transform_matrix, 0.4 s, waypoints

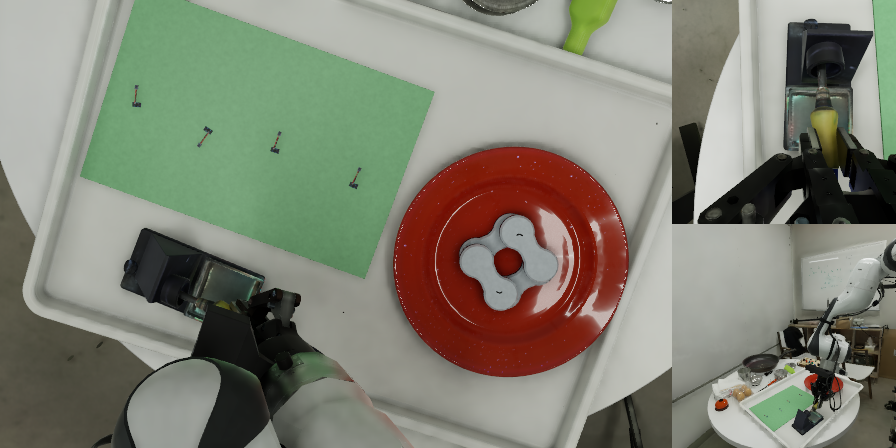R 507 81 69, 15 43 -89, 94 -34 0, 18. Camera 725 -34 855, -15 2 -99, 2 -100 -3
matrix: 0.305 0.940 0.153 0.507 0.837 -0.341 0.429 0.081 0.455 -0.003 -0.891 0.069; gripper: 0.018

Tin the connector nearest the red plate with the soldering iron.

matrix: 0.279 0.953 0.118 0.448 0.883 -0.303 0.358 0.056 0.377 0.005 -0.926 0.109; gripper: 0.000
